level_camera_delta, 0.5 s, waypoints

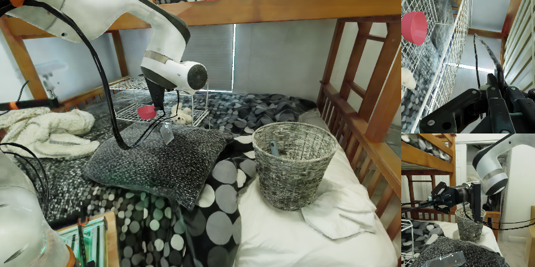R -178 180 836, -49 15 86, -16 -98 8, 6. Camera 623, -3 49 87, 100 5 0

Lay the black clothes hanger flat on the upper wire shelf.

R481551570508497518494
